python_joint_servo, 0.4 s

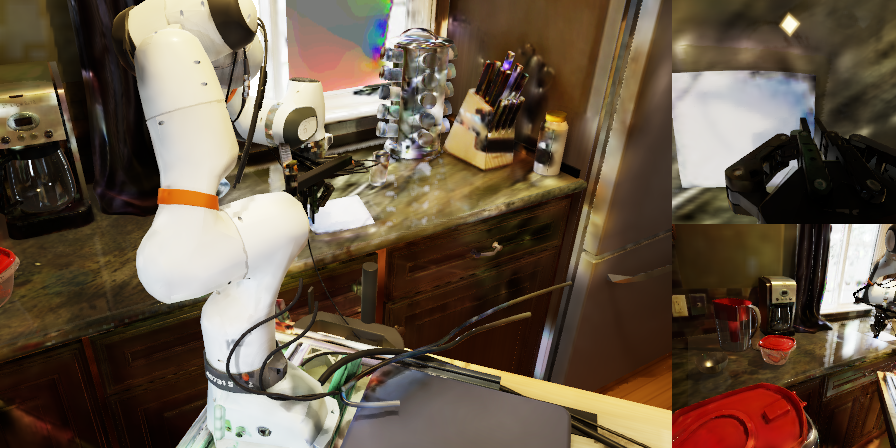R joints -32 24 -46 -127 29 141 -52, 537 103 16, 0 -1 -100, -67 74 0, 9. Camera -615 -390 708, 82 30 -49, 34 -94 0
arm.servo_j([-0.561, 0.413, -0.809, -2.217, 0.505, 2.461, -0.899])
arm.gripper.move(0.009)

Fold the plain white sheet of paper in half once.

arm.servo_j([-0.587, 0.395, -0.802, -2.208, 0.518, 2.421, -0.924])
arm.gripper.move(0.000)
